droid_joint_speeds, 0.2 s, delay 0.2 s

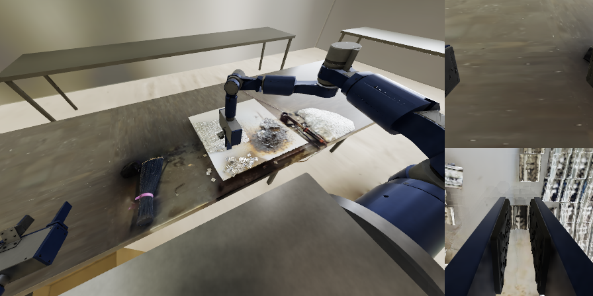R joints -2 70 -5 -66 91 84 -39, 523 -255 57, 0 0 -100, 99 -10 0, 12. L joints -71 -12 166 -153 76 83 -104, 450 398 135, 93 0 -36, -1 -100 -1, 86. Torso joints 557. Base. Head -25 50. Camera 114 -28 594, 58 -28 -76, -42 -91 0

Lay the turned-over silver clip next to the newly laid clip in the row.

[-0.03, 0.04, 0.00, 0.06, -0.02, -0.01, -0.01, 0.92, 0.00, 0.00, 0.00, 0.00, 0.00, 0.00, 0.00, 0.00, 0.000, 0.000, 0.000, 0.00, 0.00, 0.00]
